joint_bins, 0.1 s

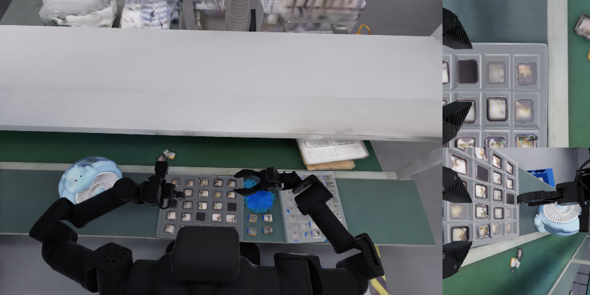R joints 1 -60 12 -120 -34 17 59, 360 -105 133, 3 88 -48, 100 -3 -1, 56. L joints -42 67 -54 -133 153 30 90, 301 184 77, 4 -1 -100, -2 -100 1, 76. Camera 68 -34 1157, 41 0 -91, 3 -100 1

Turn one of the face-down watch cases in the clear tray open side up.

125 129 130 130 128 129 131 132 121 127 121 130 132 127 128 178
